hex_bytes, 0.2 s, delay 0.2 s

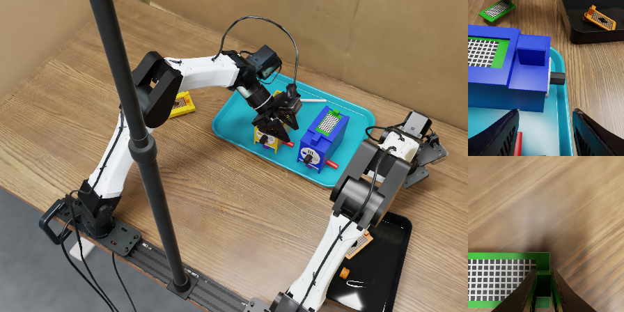R 451 1035 639, 45 87 18, 37 0 -93, 10. L 136 952 722, 67 60 -44, -51 -6 -86, 45. Camera 1067, -1 83 56, 100 1 0

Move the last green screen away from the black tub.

7EF80682C800800800FFF70E8486EB8907FC7B07DF
